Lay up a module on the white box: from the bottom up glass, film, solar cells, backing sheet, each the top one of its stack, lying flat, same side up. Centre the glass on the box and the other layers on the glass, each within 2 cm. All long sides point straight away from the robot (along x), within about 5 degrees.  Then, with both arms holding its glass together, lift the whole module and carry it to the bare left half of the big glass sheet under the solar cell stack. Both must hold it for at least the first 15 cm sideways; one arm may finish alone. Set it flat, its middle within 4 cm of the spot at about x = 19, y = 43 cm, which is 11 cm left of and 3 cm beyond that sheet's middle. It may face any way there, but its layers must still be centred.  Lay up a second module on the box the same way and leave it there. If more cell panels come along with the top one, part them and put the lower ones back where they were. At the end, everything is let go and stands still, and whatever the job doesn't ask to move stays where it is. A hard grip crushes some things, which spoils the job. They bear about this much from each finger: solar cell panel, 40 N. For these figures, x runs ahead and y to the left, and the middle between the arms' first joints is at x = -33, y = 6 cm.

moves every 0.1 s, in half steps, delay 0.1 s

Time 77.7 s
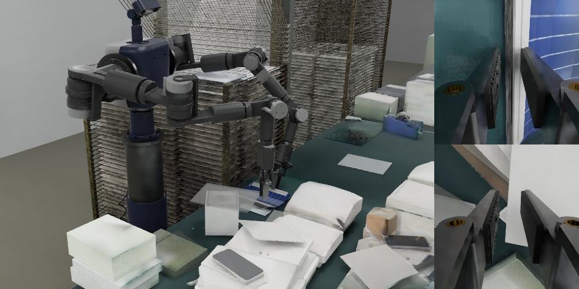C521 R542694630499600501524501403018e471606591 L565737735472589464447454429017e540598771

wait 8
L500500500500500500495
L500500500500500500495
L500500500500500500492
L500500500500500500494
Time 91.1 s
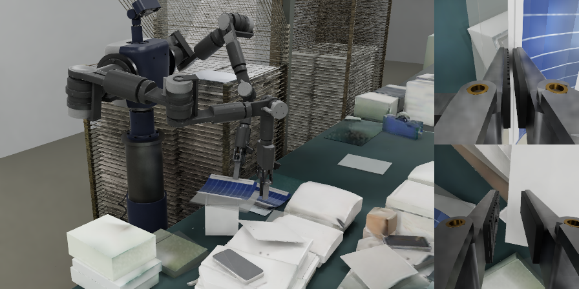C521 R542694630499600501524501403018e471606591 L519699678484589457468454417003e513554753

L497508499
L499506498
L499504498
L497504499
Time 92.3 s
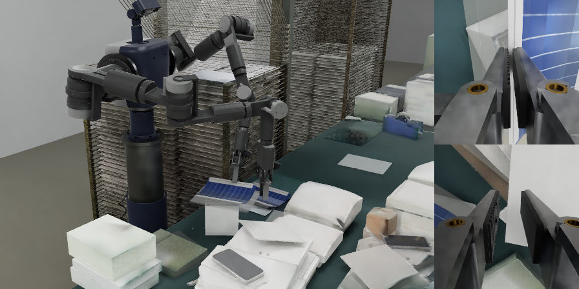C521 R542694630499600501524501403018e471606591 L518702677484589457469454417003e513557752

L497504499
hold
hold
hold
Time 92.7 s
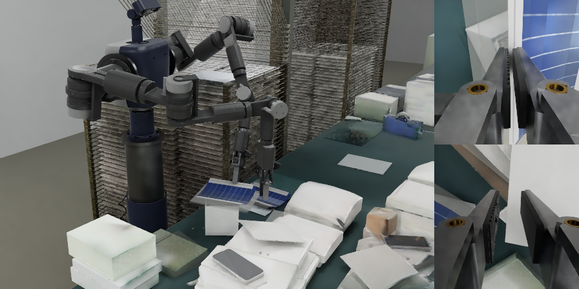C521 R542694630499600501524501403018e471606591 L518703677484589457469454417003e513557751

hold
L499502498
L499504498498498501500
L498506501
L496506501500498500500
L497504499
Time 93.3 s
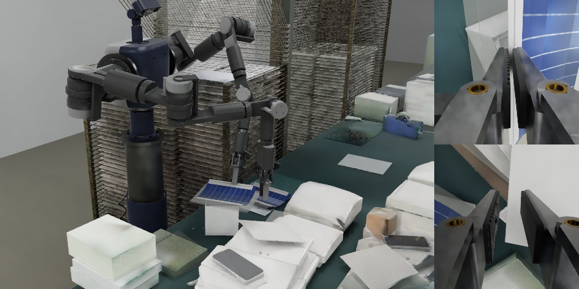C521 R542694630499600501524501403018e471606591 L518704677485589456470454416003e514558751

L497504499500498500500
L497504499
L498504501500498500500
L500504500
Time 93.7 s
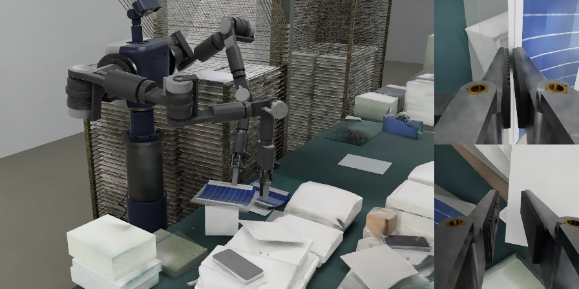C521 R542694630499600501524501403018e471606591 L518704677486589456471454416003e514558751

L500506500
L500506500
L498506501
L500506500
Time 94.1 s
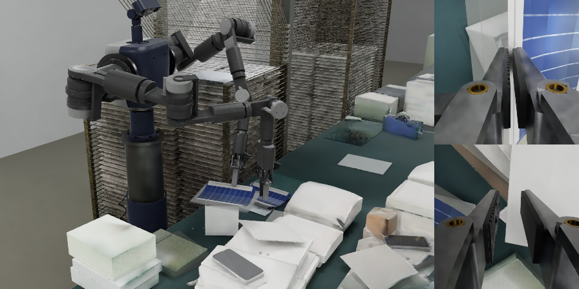C521 R542694630499600501524501403018e471606591 L517705677486589456472454416003e514559751

L499502498
hold
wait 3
L500500500500500500514
L500500500500498500513
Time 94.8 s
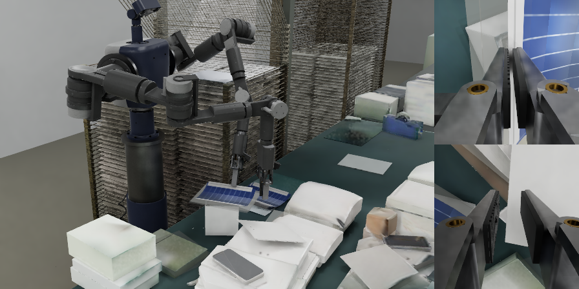C521 R542694630499600501524501403018e471606591 L517706677486589456472454416004e514560751

L500500500500500500510
hold
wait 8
L503486508
L506472515
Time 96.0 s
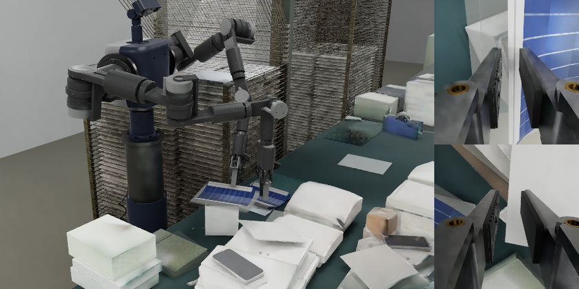C521 R542694630499600501524501403018e471606591 L517706677485589456472454416014e515559752

L516456526496500501500
L525446533494500500500
L531466527491498503500
L530490517491498503500
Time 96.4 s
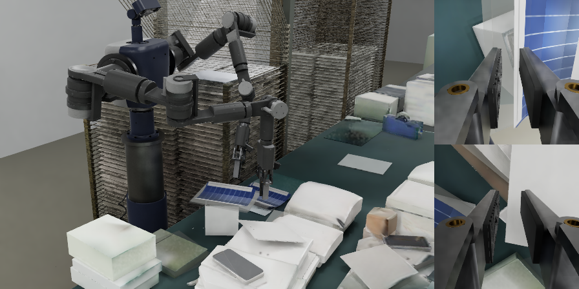C521 R542694630499600501524501403018e471606591 L520698682485587454472451417014e518554759

L525504514491498505500
L524504513489500504500
L525504514489500504500
L523504515491498505500e534522539
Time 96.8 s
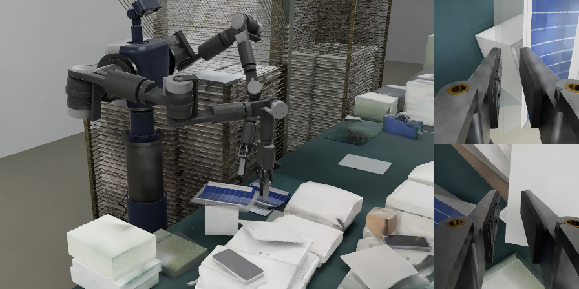C521 R542694630499600501524501403018e471606591 L526698686483584448472445421014e528557769

L521504511491498505500e526520529
L515504507
L514504508496500501500
L514502510494500502500
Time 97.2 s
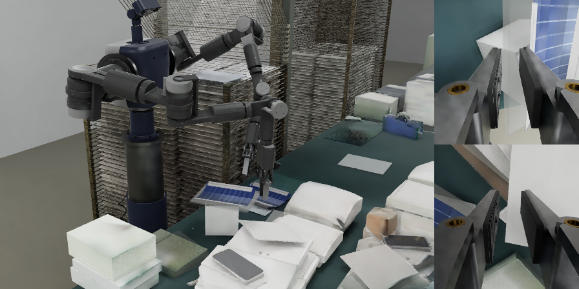C521 R542694630499600501524501403018e471606591 L529698687481580444474441424014e533560775

L516502509492500503500
L515504507494500502500
L513504506495500504500
L511502507
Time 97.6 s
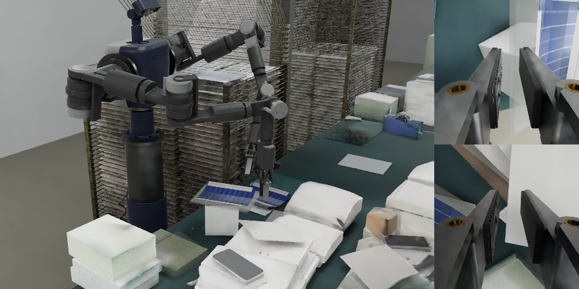C521 R542694630499600501524501403018e471606591 L532699689480578441474437426014e537564780

L511502507496498501500e508508510
L508502505
L508504505496500501500
L508502504
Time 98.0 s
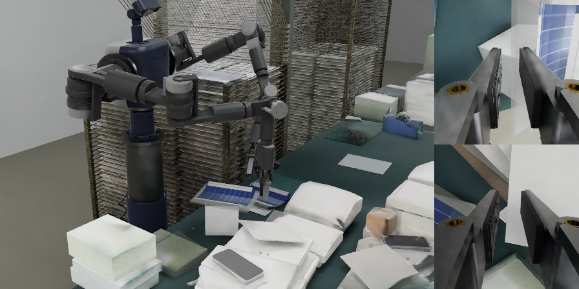C521 R542694630499600501524501403018e471606591 L533699690478576439475435428014e538565783

L508502504496500501500
L506502504
L506502504
L505500502498500501500
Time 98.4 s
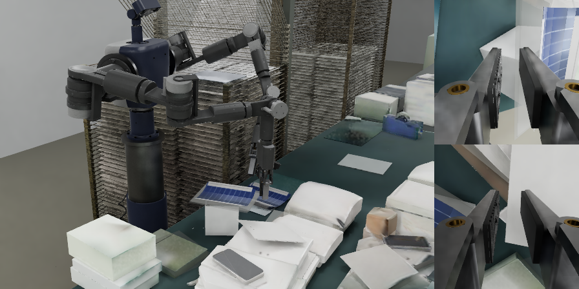C521 R542694630499600501524501403018e471606591 L535700691478574437475433430014e540568786

L505500502
L503502503
L505502502498500501500
L505500502
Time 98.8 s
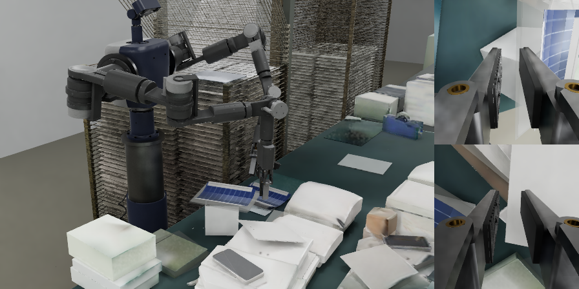C521 R542694630499600501524501403018e471606591 L536700692477574436475432431014e541569787

L505500502498500501500
L503500501
L503502503498500501500
L503502503496500501500
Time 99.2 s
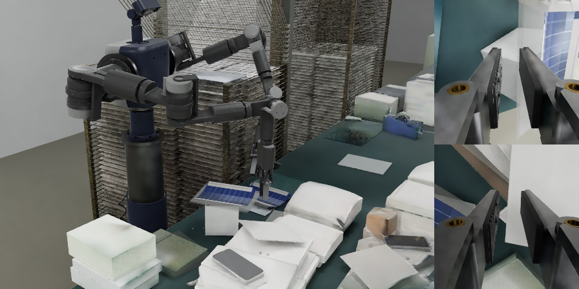C521 R542694630499600501524501403018e471606591 L537700692477573435475432431014e542570788

L505502502
L505500502e499500496
L503500501e497498492
hold
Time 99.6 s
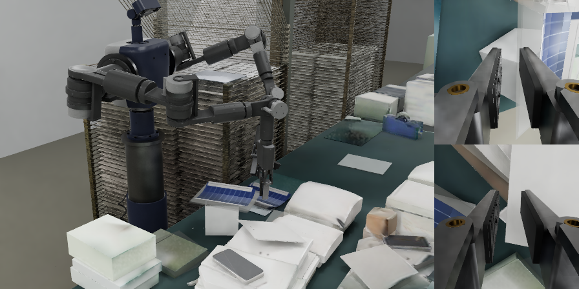C521 R542694630499600501524501403018e471606591 L537700693476571434476430433014e542571790

hold
hold
R498510505487500500500
R497520510475502501500
R498524518473500502500
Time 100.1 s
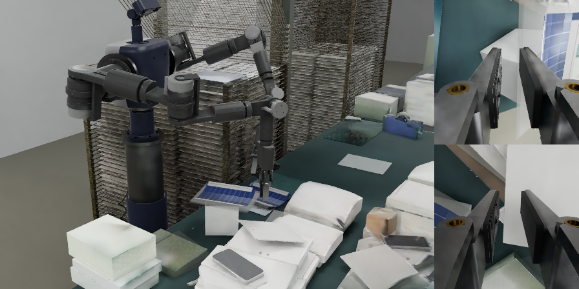C521 R542695629499600497523497403018e472606592 L538700693476571434476430433014e542571789

R498524518473498502500
R497522516473498502500
R498522518473500502500
R497524516473500502500
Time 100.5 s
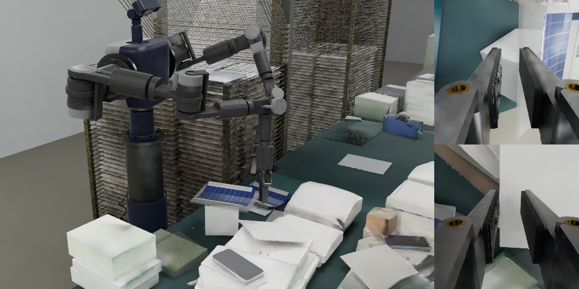C521 R542701631498596474523475406018e477606607 L538700693476571434476430433014e542571789

R496526518473498502500
R497516514484498502500
R498516511490500502500
R499518503489502500500e501528536
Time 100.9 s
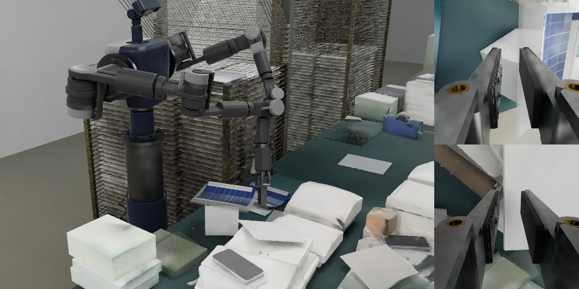C521 R541705634497591459523461411018e480608622 L538700693476571434476430433014e542571789

R497520503489500500500e498530535
R495522508
R496518500496500501500
R497516497
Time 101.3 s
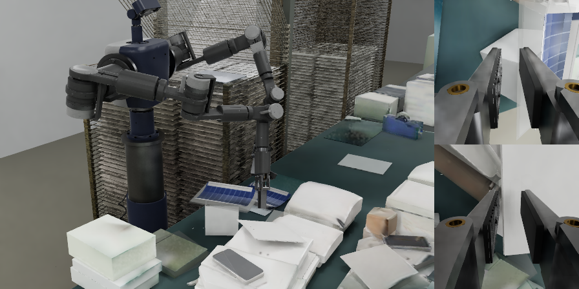C521 R541708633497588453522455413018e480612626 L538700693476571434476430433014e542571789

R497514499
R499512496
R499512496498500501500e496520506
R499508498e496518506
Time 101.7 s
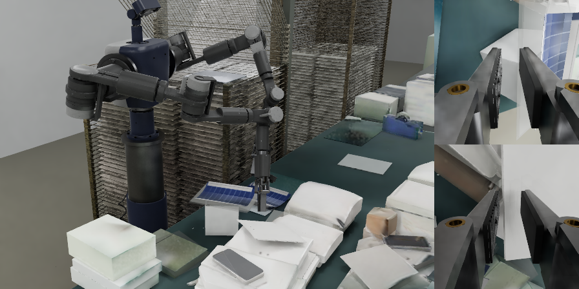C521 R541711632497588452523454414018e479614627 L538700693476571434476430433014e542571789

R497510503
R499508498
R499508496
R499508496
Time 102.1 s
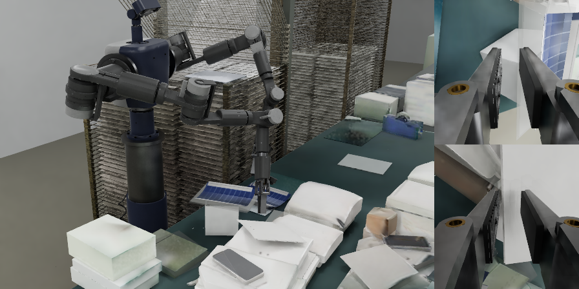C521 R541712632496587452523454414018e479616628 L538700693476571434476430433014e542571789

R499506496
R499506498
R499506498
R499506498e495518498
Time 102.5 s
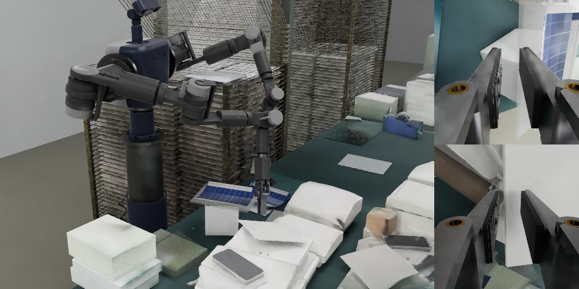C521 R541713632496588452523454414018e479617628 L538700693476571434476430433014e542571789

R499504498e495518498
R495508504
R497506499
R499506498
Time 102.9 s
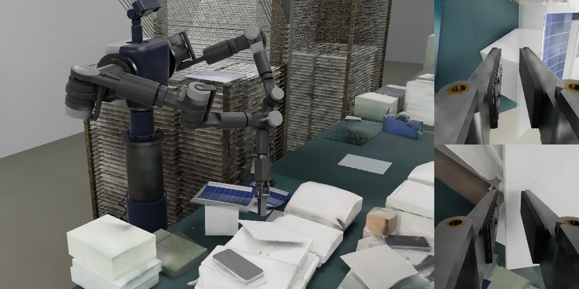C521 R541714631497588452523454414018e478619628 L538700693476571434476430433014e542571789

R499506498
R499504498
R499504498
R499506498
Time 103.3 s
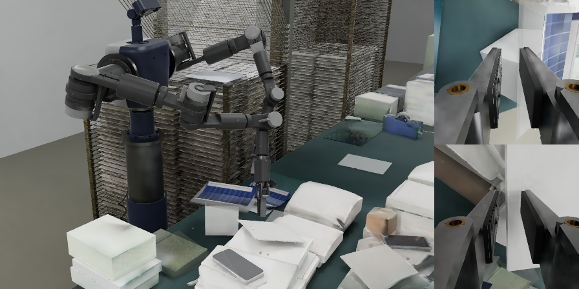C521 R541715631497588452523454414018e478620628 L538700693476571434476430433014e542571789

R499504498
Re496512500
Re497512499
R498504505
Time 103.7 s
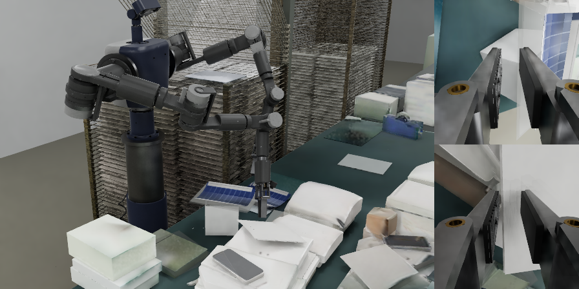C521 R541715630497587451523453415018e478621628 L538700693476571434476430433014e542571789

hold
hold
hold
hold
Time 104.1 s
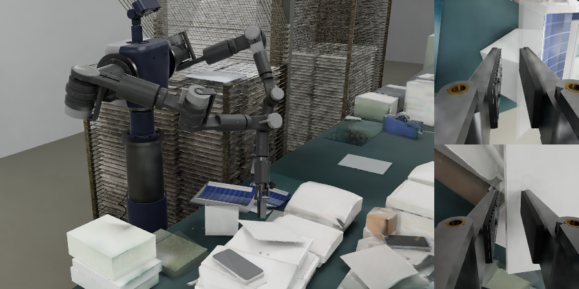C521 R541716631496588452523454414018e478622627 L538700693476571434476430433014e542571789

hold
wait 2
R499504496
R499506496
R499506496
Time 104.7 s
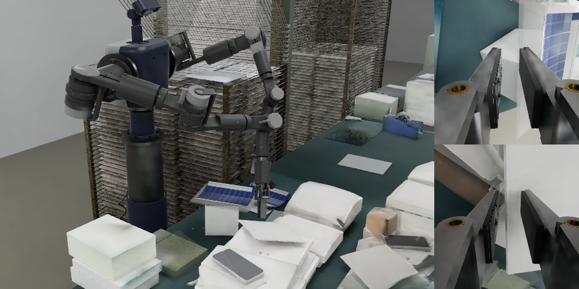C521 R541716631496588452523454414018e478622628 L538700693476571434476430433014e542571789

R500504496
R500504496
R500504496
R499504496
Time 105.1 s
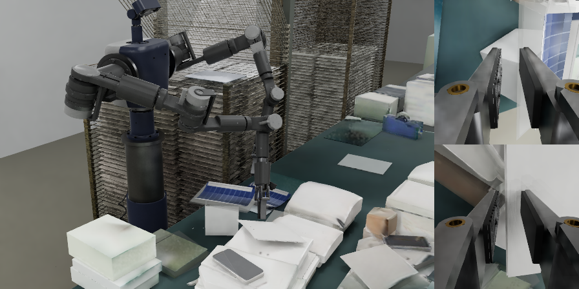C521 R541717630497588452523454414018e478622627 L538700693476571434476430433014e542571789

R499504496
R501504497
R501504497e496514501
R499504498e496516500
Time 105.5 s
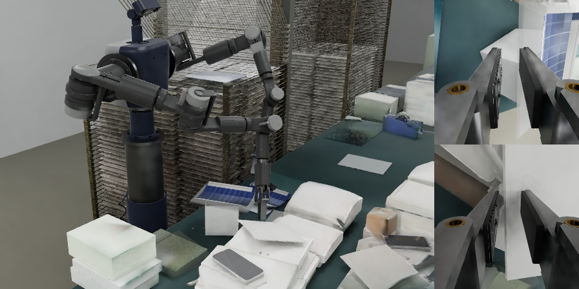C521 R541718629497587452523454414018e477623627 L538700693476571434476430433014e542571789

R496508501
R499504498
R499504496
hold
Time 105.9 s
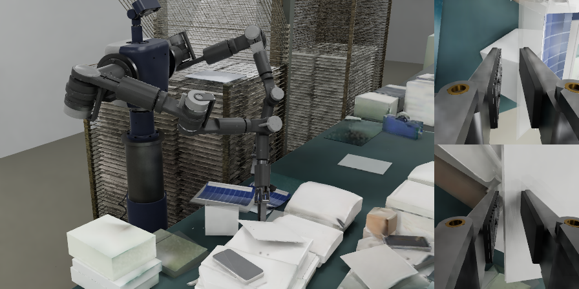C521 R541719629496588452523454414018e477625627 L538700693477571434476430433014e542571789

R499502498500500500492
R501502497500500500492
R501502497500500500483
R500500500500500500490
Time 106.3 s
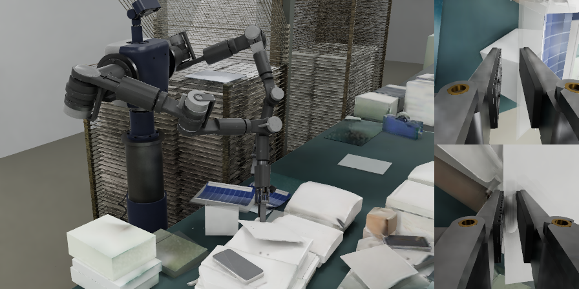C521 R541719629497588452523454414010e477625626 L538700693477571434476430433014e542571789

R500500500500500500492
R500500500500500500492
R500500500500500500492
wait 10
R499492498506498498492
R500482494511498496492
R501478485516498496492
